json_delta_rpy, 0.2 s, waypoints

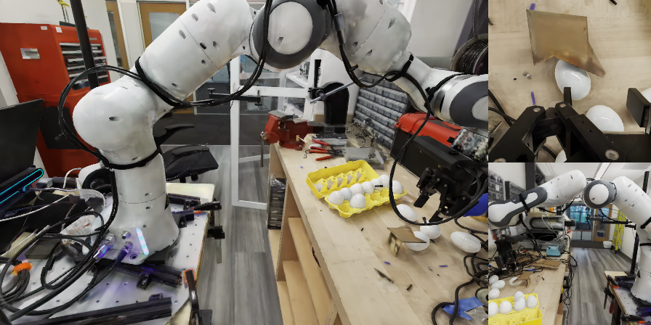R 706 -10 99, -21 5 -98, 7 100 4, 60. Camera 220 -484 467, 3 90 -44, 100 -3 2

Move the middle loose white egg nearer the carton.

{"arm": {"position": {"x": 1.5, "y": -15.1, "z": -15.3}, "rotation": {"roll": -6.4, "pitch": 2.3, "yaw": -7.3}}}
